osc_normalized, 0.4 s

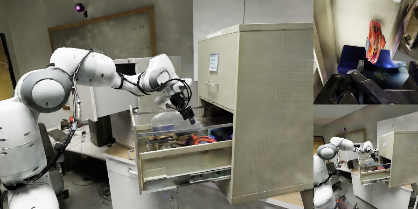R 616 -230 367, 32 -29 -90, 64 77 -2, 70. Camera -174 -568 662, 81 54 -24, 54 -84 -6

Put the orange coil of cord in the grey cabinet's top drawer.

[0.058, -0.076, -0.050, 0.031, 0.013, -0.053, -0.68]
